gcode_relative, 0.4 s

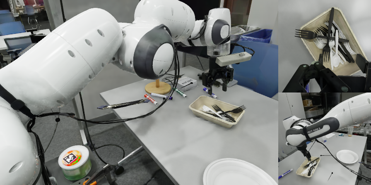R 775 128 138, -2 -16 -99, -96 27 -2, 72. Camera 100 -328 572, 44 75 -49, 85 -53 -6

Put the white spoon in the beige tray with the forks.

G91 G1 X-0.6 Y-0.2 Z4.7 A0.3 B0.2 C-0.2 S74.1
